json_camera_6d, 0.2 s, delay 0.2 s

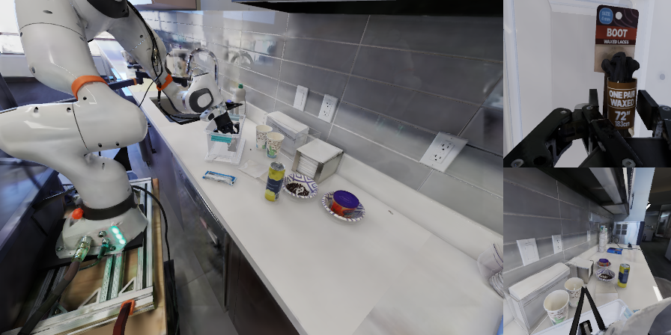R -97 -131 1028, 32 73 60, 95 -22 -24, 43. Camera 523, 9 -82 -57
{"arm": {"position": [-0.097, -0.131, 1.028], "rotation": [0.046, -0.646, 0.762, 0.947, -0.215, -0.239], "gripper": 0.043}}

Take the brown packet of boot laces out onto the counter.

{"arm": {"position": [-0.097, -0.132, 1.032], "rotation": [0.047, -0.651, 0.757, 0.946, -0.214, -0.243], "gripper": 0.000}}
